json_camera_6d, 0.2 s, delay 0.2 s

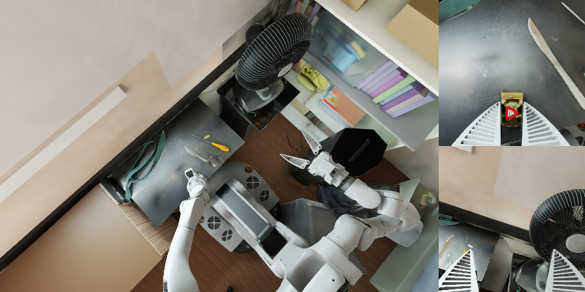R 306 -11 977, -66 -59 47, 60 -78 -14, 119. L -132 177 1266, -17 -9 98, 86 -50 10, 31. Camera 1300, 0 -21 -98
{"right": {"position": [0.306, -0.011, 0.977], "rotation": [-0.448, -0.191, -0.874, 0.604, -0.785, -0.139], "gripper": 0.119}, "left": {"position": [-0.132, 0.177, 1.266], "rotation": [-0.478, -0.863, -0.165, 0.862, -0.497, 0.104], "gripper": 0.031}}

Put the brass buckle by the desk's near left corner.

{"right": {"position": [0.306, -0.011, 0.977], "rotation": [-0.448, -0.191, -0.874, 0.604, -0.785, -0.139], "gripper": 0.119}, "left": {"position": [-0.132, 0.172, 1.241], "rotation": [-0.478, -0.862, -0.165, 0.861, -0.498, 0.106], "gripper": 0.029}}
